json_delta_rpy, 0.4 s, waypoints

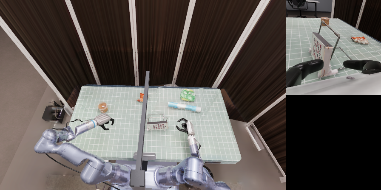R 393 -242 132, 38 90 -23, 92 -37 10, 32, tips 4 99 111, -6 127 137, -12 84 79, -28 86 69, -45 90 61. L 340 269 156, -27 -43 -86, 84 -55 1, 33, tips -6 95 117, 11 125 142, 15 85 84, 32 86 77, 52 89 73. Camera -123 -15 1269, 56 4 -82, 5 -100 -2

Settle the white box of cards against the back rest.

{"right": {"position": {"x": 6.5, "y": 19.2, "z": -24.8}, "rotation": {"roll": -2.1, "pitch": 6.1, "yaw": 8.4}, "grip": 0.41, "thumb": {"thumb_x": 0.0, "thumb_y": 0.1, "thumb_z": -0.1}, "index": {"index_x": 0.0, "index_y": -0.1, "index_z": 0.0}}, "left": {"position": {"x": 2.7, "y": -60.9, "z": -15.9}, "rotation": {"roll": -9.7, "pitch": 0.8, "yaw": 6.0}, "grip": 0.41, "thumb": {"thumb_x": -0.1, "thumb_y": 0.4, "thumb_z": -0.7}, "index": {"index_x": 0.0, "index_y": -0.7, "index_z": -0.2}}}
